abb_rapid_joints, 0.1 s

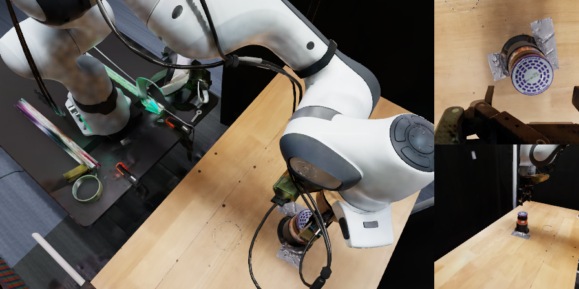R joints 1 26 8 -96 -4 123 11, 663 98 204, 0 0 -100, 1 100 0, 87. Camera 593 -157 807, -31 36 -88, 75 66 1
MoveAbsJ [1.1,25.8,8.4,-96.4,-4.2,123.5,10.8], vmax, fine, tool0;
g_MoveTo 87.4;

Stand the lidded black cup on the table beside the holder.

MoveAbsJ [1.2,26.4,8.4,-96.5,-4.3,124.3,10.9], vmax, fine, tool0;
